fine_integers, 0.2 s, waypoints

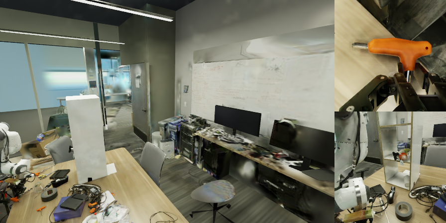R 274 -3 19, -26 -28 -92, -73 68 0, 19. Camera 850 -1805 1152, 50 83 -24, 86 -51 0
27383,-263,1854,11040,-25420,2221,1853

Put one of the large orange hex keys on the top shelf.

28785,945,8620,11547,-25144,2380,40
